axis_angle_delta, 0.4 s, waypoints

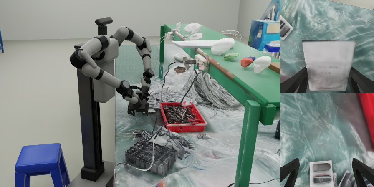R 315 -164 104, 7 49 -87, 98 12 15, 80. L 230 14 84, -12 -68 -72, -77 53 -36, 58. Camera 900 -1702 840, -34 88 -34, 93 36 0

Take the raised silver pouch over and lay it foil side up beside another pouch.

right position: 0.4 -1.8 -1.7; rotation: -0.99 0.11 -0.01 25.4; gripper: 8.1
left position: -3.5 3.1 -1.7; rotation: 0.88 -0.29 -0.38 22.2; gripper: 5.3
